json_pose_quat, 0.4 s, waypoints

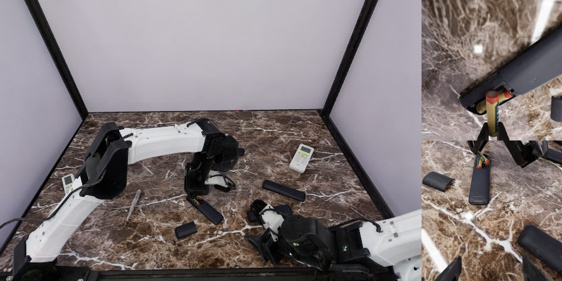R 129 -125 55, 54 62 -57, 75 -66 0, 57. L 247 60 41, -6 25 -97, -99 -12 3, 9. Camera -174 -20 663, 73 3 -68, 4 -100 -1
{"right": {"position": [0.129, -0.125, 0.055], "rotation": [0.191, -0.807, -0.367, -0.421], "gripper": 0.057}, "left": {"position": [0.247, 0.060, 0.041], "rotation": [0.075, -0.741, 0.659, 0.106], "gripper": 0.009}}

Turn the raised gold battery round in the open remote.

{"right": {"gripper": 0.058}, "left": {"position": [0.239, 0.049, 0.058], "rotation": [0.100, -0.944, 0.313, 0.026], "gripper": 0.006}}
